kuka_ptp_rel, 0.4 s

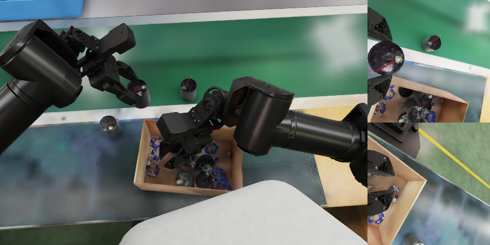R joints -60 -33 70 -121 -19 52 61, 310 70 194, -23 55 -80, 92 39 0, 23. L joints -67 47 -59 -102 17 60 -67, 516 138 230, 9 -47 -88, -98 -19 0, 58. Camera 148 28 861, 38 -2 -93, -7 -100 0

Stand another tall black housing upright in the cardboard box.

R: PTP_REL {A1 0.65, A2 -4.55, A3 -0.82, A4 -1.86, A5 -0.36, A6 -2.50, A7 1.02}
R: GRIP(22.0)
L: PTP_REL {A1 0.42, A2 1.70, A3 0.17, A4 -4.36, A5 0.95, A6 0.12, A7 -0.70}
L: GRIP(51.2)
